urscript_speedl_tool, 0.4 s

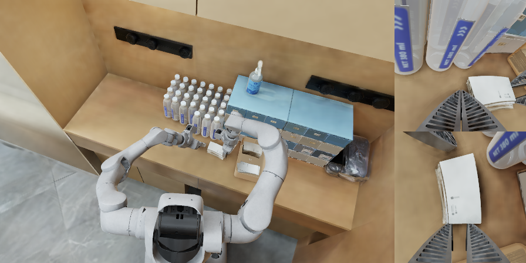R 214 1329 688, 1 100 1, 57 -1 82, 26. L 81 1330 758, 60 75 29, 74 -38 -55, 0. Camera 1351, 2 84 54, 100 -3 0

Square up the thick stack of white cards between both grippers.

speedl(in_tool([0.022, -0.004, -0.001, 0.00, 0.00, 0.00]), a=5) # right
rq_move(199) # right
speedl(in_tool([0.000, 0.000, 0.000, 0.00, 0.00, 0.00]), a=5) # left
rq_move(255) # left
